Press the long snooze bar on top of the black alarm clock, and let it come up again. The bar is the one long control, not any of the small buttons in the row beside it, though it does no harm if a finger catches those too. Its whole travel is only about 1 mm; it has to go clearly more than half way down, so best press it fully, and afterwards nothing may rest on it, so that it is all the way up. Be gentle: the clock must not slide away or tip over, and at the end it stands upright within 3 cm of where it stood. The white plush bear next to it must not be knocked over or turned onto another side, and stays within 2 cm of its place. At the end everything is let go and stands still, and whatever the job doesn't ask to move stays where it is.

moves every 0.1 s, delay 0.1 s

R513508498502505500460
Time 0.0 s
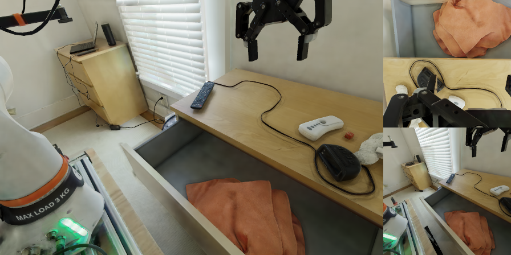C538 R536537332505598479434519573084e426438303

R527516496503511500460
R546529494506519499460
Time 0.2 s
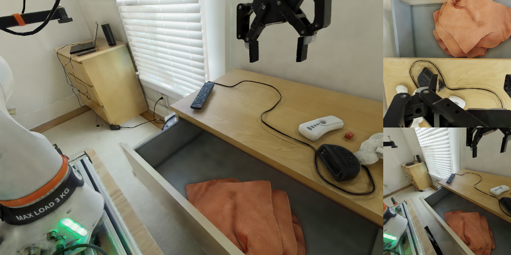C538 R537538332505598479435519574076e427438303

R561540493507525499460
R569548492508528499460
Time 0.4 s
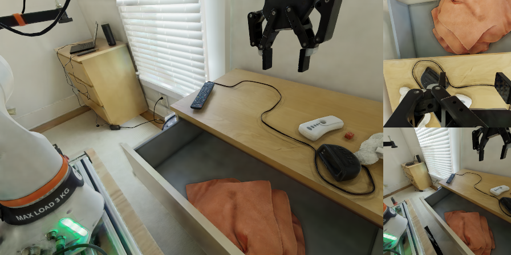C538 R542541331504598482442517580057e431439305

R572553493508529500460
R571556494508529500460
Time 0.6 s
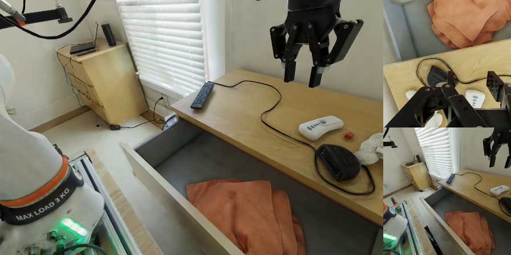C538 R551548329502599486454514588039e440441309

R569557495508530500466
R563556496507528499475
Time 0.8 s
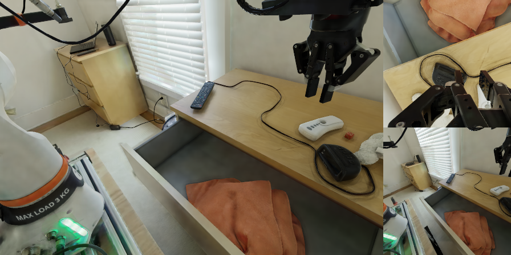C538 R560556328500599490467510594020e450445313

R557554496507526499484
R548548497506523499494
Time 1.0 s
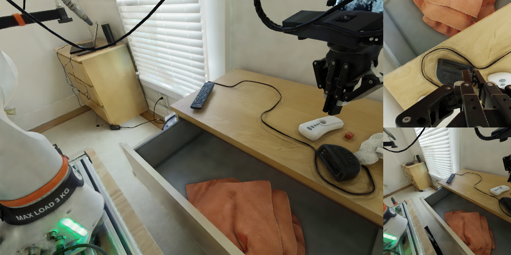C538 R568565327500600494480506598003e460450315

R540543498506520499500
R532534499504515499500
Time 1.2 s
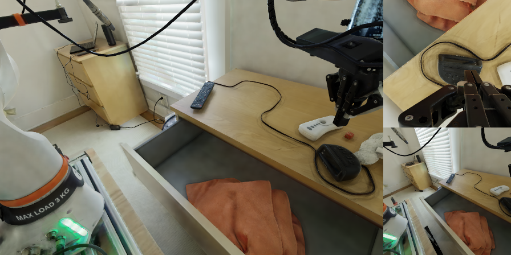C538 R574572326499600497491503600000e467455317

R525527500503510499500
R519519502502506500500
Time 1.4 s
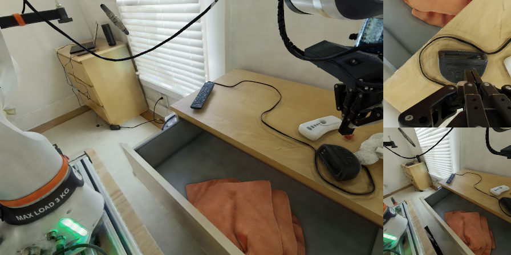C538 R578578326500600498498502600000e471459318

R515514502502504500500
R511509503502503500500
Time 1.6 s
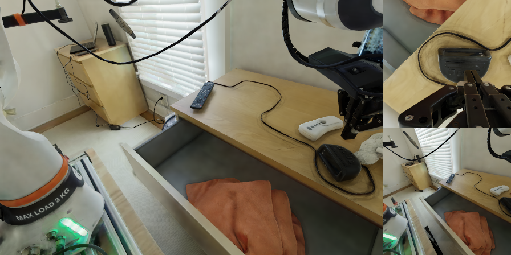C538 R580581325500600498500502600000e474461319

R508507502502503500500
R506504502
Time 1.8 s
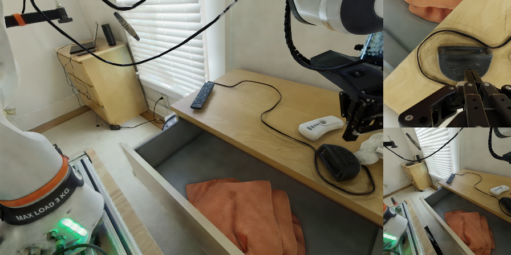C538 R582582325500600498500502600000e475462319

R505503502
R504502503
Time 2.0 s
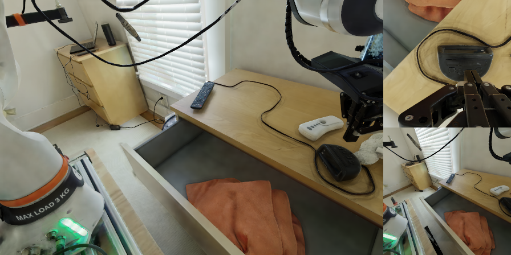C538 R582582325500600499500501600000e475463319

R503502503
R503502503
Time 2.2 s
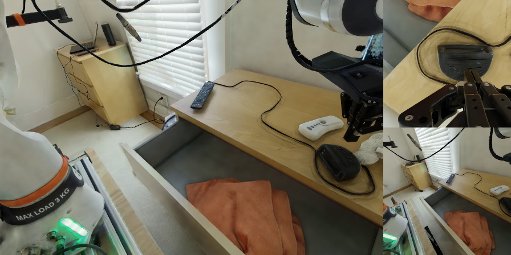C538 R582582325500600499500501600000e475463319

R503502503
R502502502
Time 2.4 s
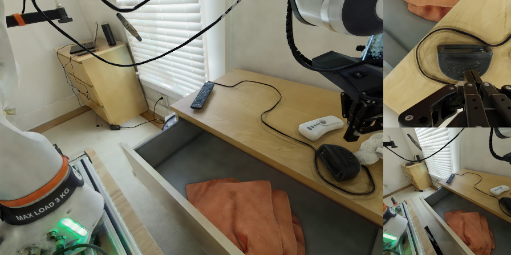C538 R582582326500600499501501600000e475463319

R502502501
hold
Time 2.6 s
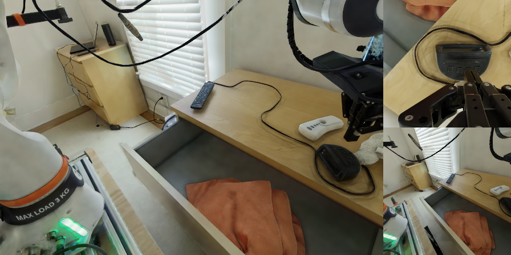C538 R583582326500600500502500600000e476463319

hold
hold
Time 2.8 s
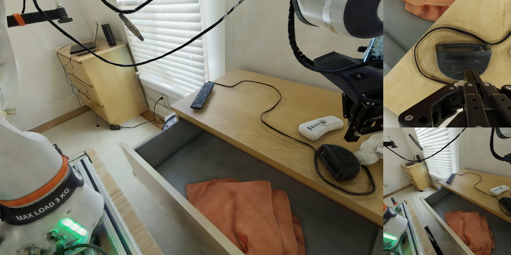C538 R583583326500600500502500600000e476464318

hold
hold
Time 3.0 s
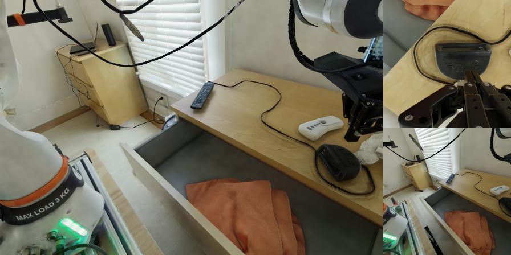C538 R583583326500600500503500600000e476464318

hold
R498502500
R496505499
R496506499
R495508499
R495509499
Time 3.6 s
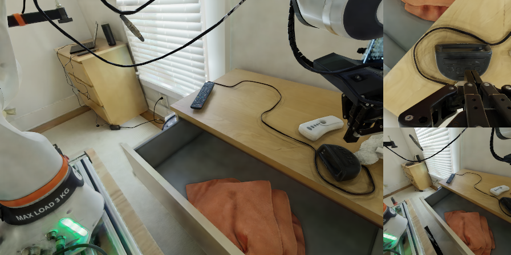C538 R583584326499600500503500600000e476464319

R496508499
R496509499
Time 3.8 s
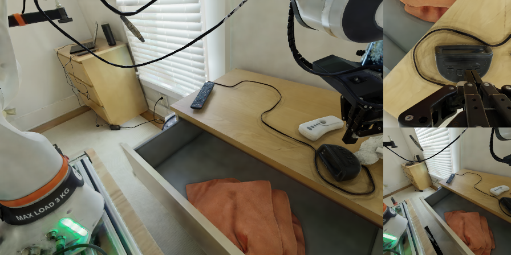C538 R583585326499600500503500600000e477464319

R496510499
R495509499
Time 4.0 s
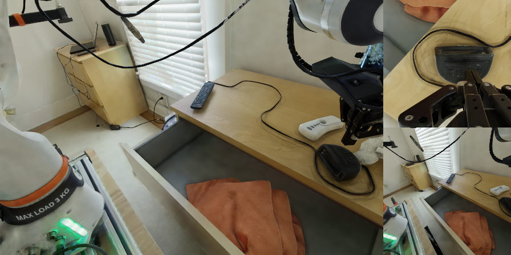C538 R583586326499600500503500600000e477465319

R495510499
R495510498
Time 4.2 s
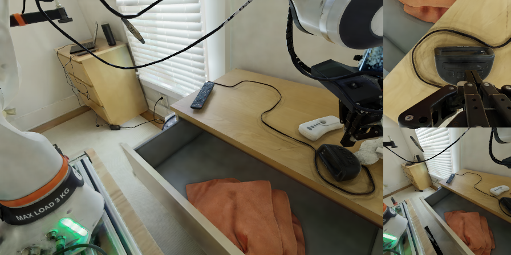C538 R582587326499600500503500600000e478465319

R495509498
R495509498
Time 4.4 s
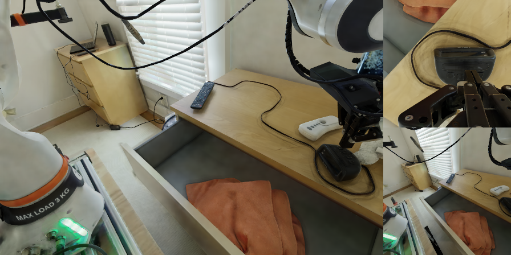C538 R582588326499600500503500600000e478466319

R495510499
R495508499
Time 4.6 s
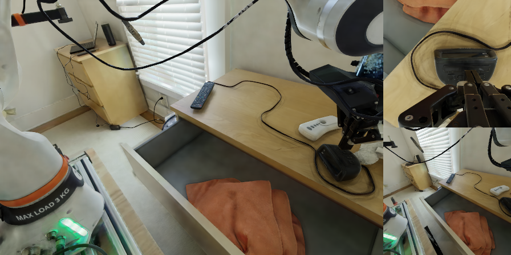C538 R582589326499600500503500600000e478466319

R495509499
R496510499
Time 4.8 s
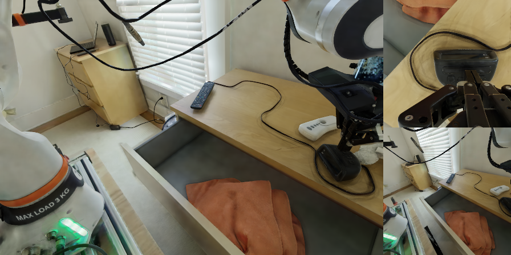C538 R582591326499600500503500600000e479467319

R496509498
R496509498
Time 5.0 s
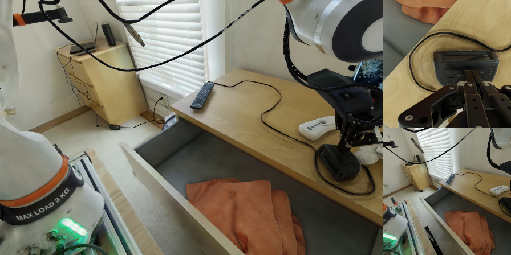C538 R582592326499600500503500600000e479467319

R496509498
R496509499
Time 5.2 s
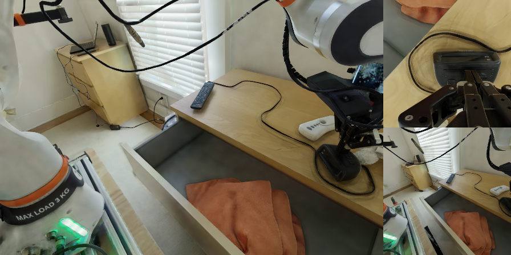C538 R582593326499600500503500600000e479468320

R496510499
R496510499
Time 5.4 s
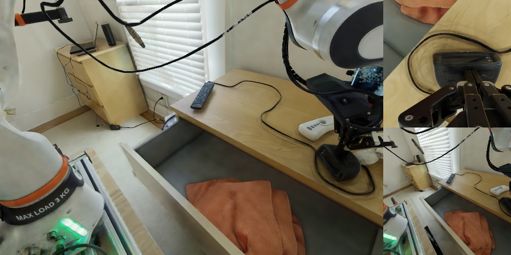C538 R582594326499600500503500600000e480468320

R496511498
R496511498
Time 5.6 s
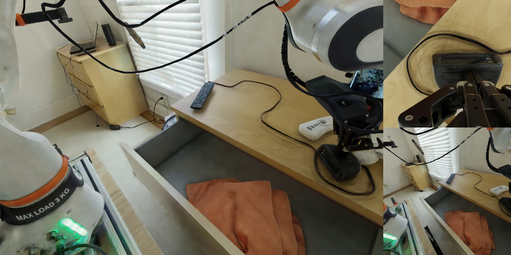C538 R582595326499600500504500600000e480468320

R496514498
R496517498
R496519498
R500500500500500500500
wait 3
R499504500
R499508500
R499493500
R499478500
R499459500500500500540
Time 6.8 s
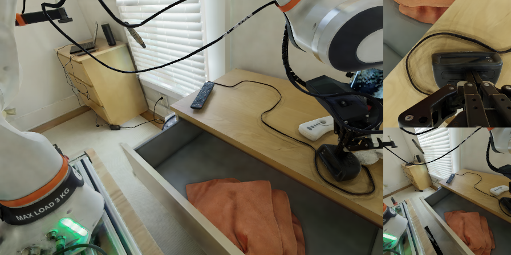C538 R582595326499600501504500600000e480468319

R497443499500500501540
R495438497499500501540
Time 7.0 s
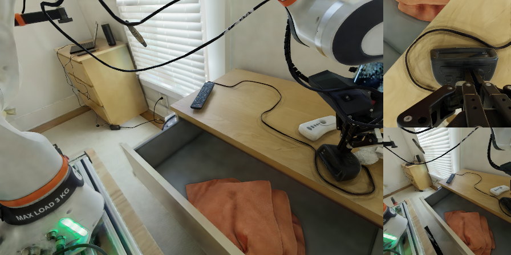C538 R583591327499600501504499600007e479467319

R493440495499500501540
R491459494498499501540
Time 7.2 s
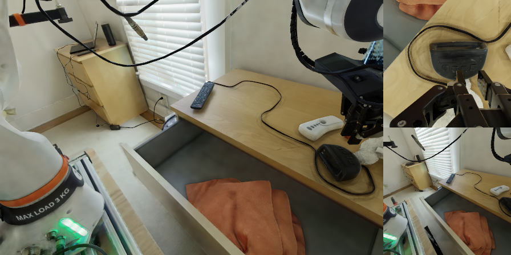C538 R584582328499600503504497600025e477464318

R491477493497499501540
R491491493496499501540
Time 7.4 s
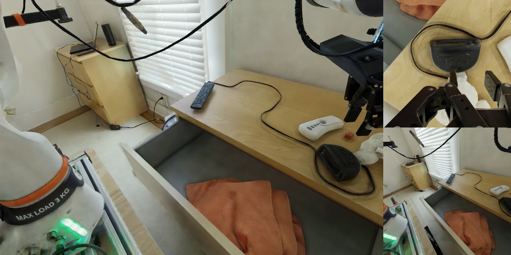C538 R584575328500600504505496600042e474462317

R492498492496499501537
R492499493496499501529
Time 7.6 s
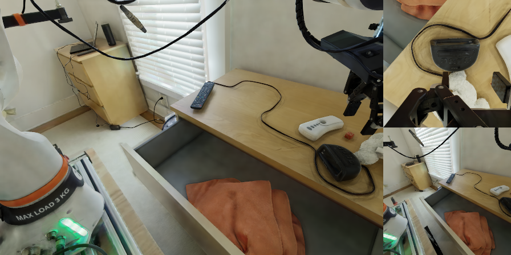C538 R584574328500600504504496600060e474461317

R492499493496499501520
R492499494497500501511
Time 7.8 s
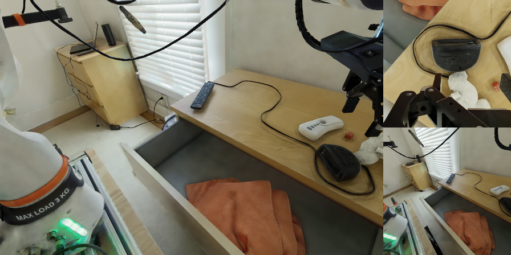C538 R584574327499600502504498600078e474461317

R494498497
R495497499
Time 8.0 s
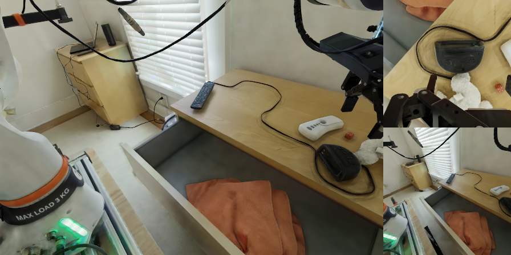C538 R583575326499600501504499600084e474461318

R496496500
R497497500
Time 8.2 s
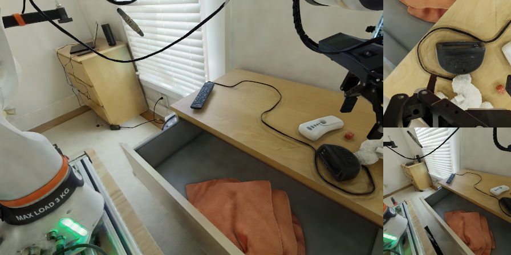C538 R583575326499600500504500600084e473461318

R498498500
hold
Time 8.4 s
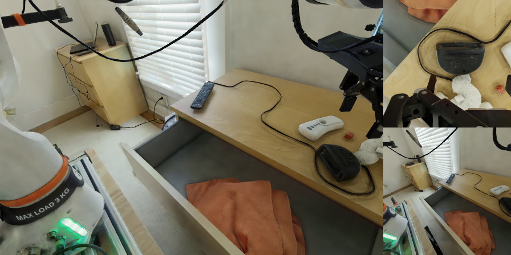C538 R582574326499600500504500600084e473460318

hold
hold
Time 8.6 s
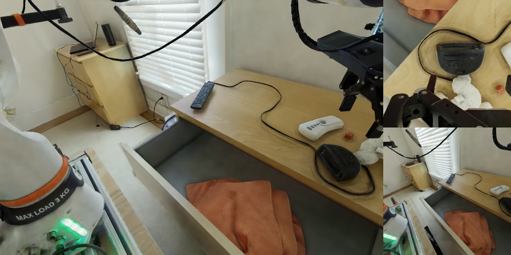C538 R582574326499600500504500600084e473460318

hold
hold
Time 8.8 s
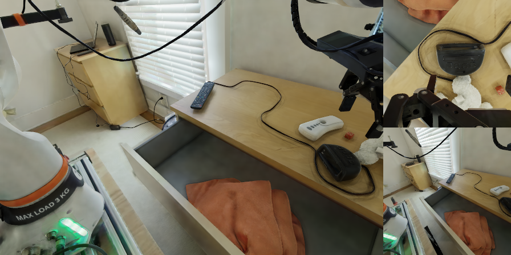C538 R582574326498600500504500600084e473460318

hold
hold
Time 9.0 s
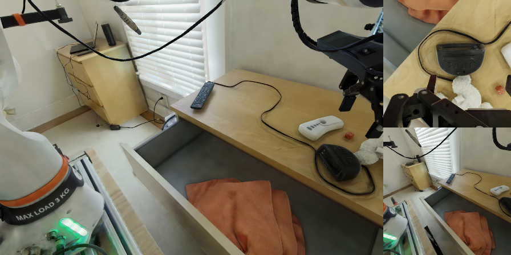C538 R582574326498600500504500600084e473460318

hold
hold
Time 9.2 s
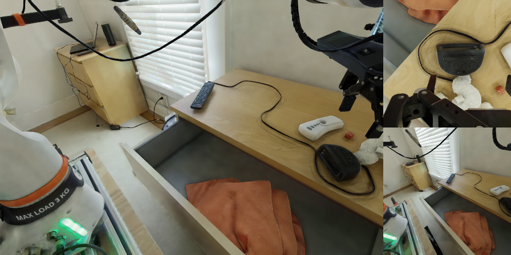C538 R582574326498600500504500600084e473460318

hold
hold
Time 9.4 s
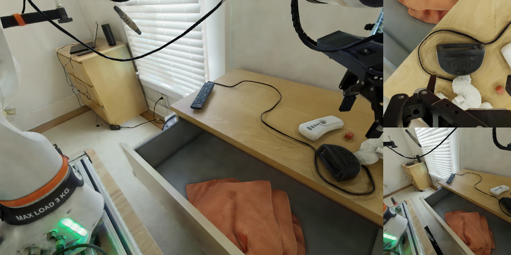C538 R582574326498600500504500600084e473460318

hold
hold
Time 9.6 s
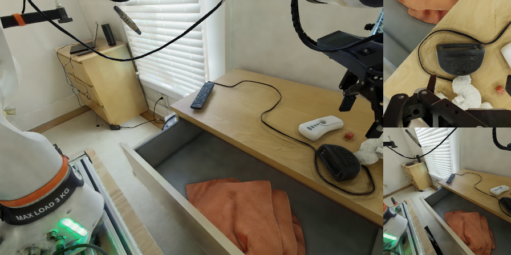C538 R582574326498600500504500600084e473460318

hold
hold
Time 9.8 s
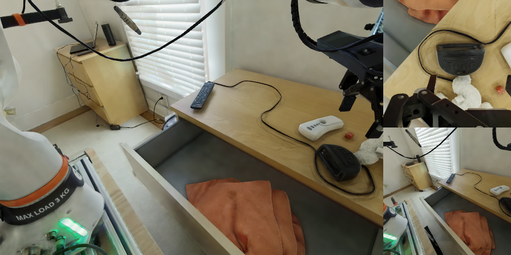C538 R582574326498600500504500600084e473460318

done
